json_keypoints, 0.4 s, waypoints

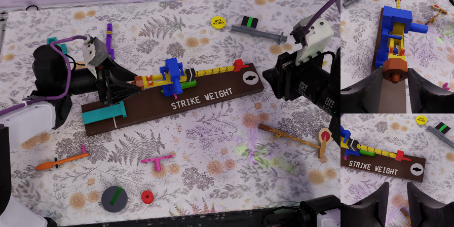R 301 -222 244, 84 37 -39, 40 -92 0, 28. L 352 83 149, 19 -98 -10, -96 -20 17, 34. Camera -47 19 813, 42 -2 -91, -7 -100 -1
{"right": {"points": [199.9, -266.3, 289.9, 291.4, -199.4, 243.7, 310.9, -243.6, 243.6]}, "left": {"points": [329.1, 200.3, 161.2, 325.6, 77.6, 153.8, 377.8, 88.6, 144.8]}}

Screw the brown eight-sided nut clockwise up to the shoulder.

{"right": {"points": [199.8, -266.2, 289.8, 291.3, -199.2, 243.6, 310.9, -243.7, 243.4]}, "left": {"points": [321.0, 198.3, 159.1, 322.3, 77.2, 140.4, 369.5, 85.9, 153.8]}}
